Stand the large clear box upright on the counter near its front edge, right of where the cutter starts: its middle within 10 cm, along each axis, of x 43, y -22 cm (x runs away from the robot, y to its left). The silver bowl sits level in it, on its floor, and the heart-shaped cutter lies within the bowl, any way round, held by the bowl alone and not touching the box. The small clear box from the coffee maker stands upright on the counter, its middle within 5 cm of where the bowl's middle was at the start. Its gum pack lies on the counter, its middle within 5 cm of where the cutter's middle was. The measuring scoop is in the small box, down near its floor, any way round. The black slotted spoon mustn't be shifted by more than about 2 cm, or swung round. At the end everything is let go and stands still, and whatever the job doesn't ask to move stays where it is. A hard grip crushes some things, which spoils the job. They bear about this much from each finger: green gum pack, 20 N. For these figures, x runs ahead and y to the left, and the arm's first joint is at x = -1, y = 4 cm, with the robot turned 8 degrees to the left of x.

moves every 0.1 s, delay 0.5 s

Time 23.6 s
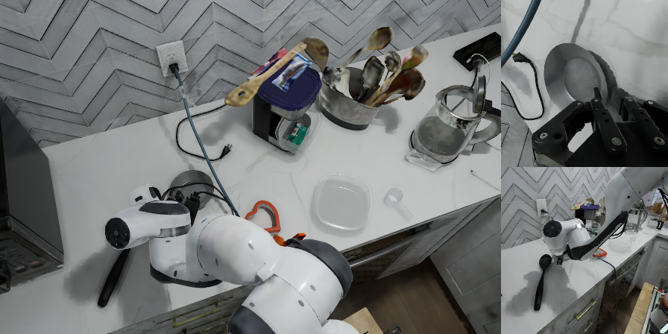C560 R451784379525580555467560427023e517668286

R501501498
R501501498
R501501498
R501501498
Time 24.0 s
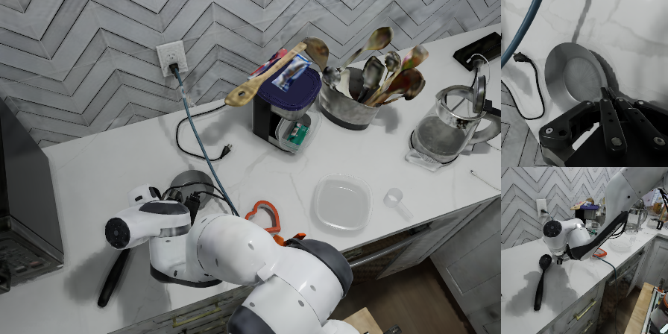C560 R451784380525580555467560427004e517668286

R501501498
R501501498
R500495490
R498489482
R498470474
R498452468
R513439460499502499497
R530432455500503498497
R550437450500504497497
R565446447499505497497
R575453446499506497497
